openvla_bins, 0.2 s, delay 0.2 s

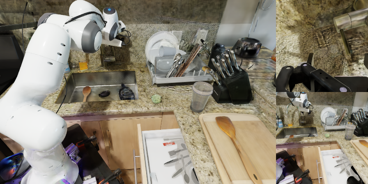R -174 -353 1198, -4 31 95, -98 -19 2, 89. Camera 779, 0 -80 -61

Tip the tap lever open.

127 135 148 128 128 128 254
